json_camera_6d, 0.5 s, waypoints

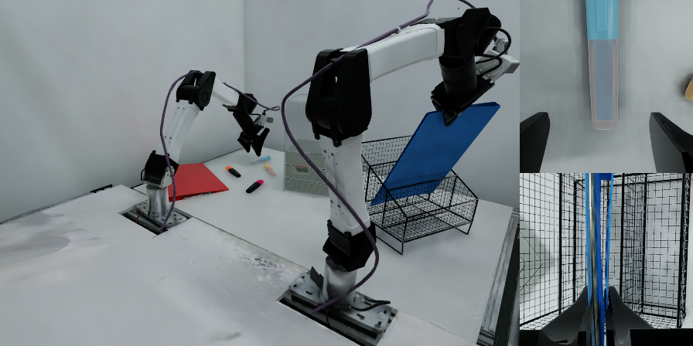R 438 -126 793, 53 37 77, 39 70 -60, 6. L -24 -97 1489, 42 63 65, 67 27 -69, 62. Camera 516, 0 -93 -37
{"right": {"position": [0.438, -0.126, 0.793], "rotation": [0.754, -0.618, -0.223, 0.392, 0.695, -0.602], "gripper": 0.006}, "left": {"position": [-0.024, -0.097, 1.489], "rotation": [0.615, -0.726, 0.307, 0.667, 0.272, -0.693], "gripper": 0.062}}

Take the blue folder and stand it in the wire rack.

{"right": {"position": [0.437, -0.113, 0.810], "rotation": [0.750, -0.629, -0.207, 0.372, 0.659, -0.653], "gripper": 0.000}, "left": {"position": [-0.024, -0.097, 1.489], "rotation": [0.615, -0.726, 0.306, 0.667, 0.273, -0.693], "gripper": 0.062}}
